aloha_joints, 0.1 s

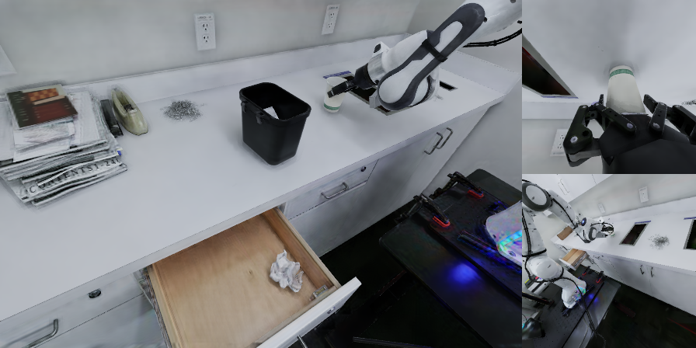R joints 0 26 5 -136 6 207 -8, 655 44 70, 69 5 -72, -7 100 0, 88. Camera 92 789 495, 57 -43 -70, -55 -83 7
[0.001, 0.447, 0.088, -2.382, 0.106, 3.610, -0.143, 1.00]

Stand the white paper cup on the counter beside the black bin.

[-0.016, 0.266, 0.105, -2.534, 0.101, 3.577, -0.129, 1.00]
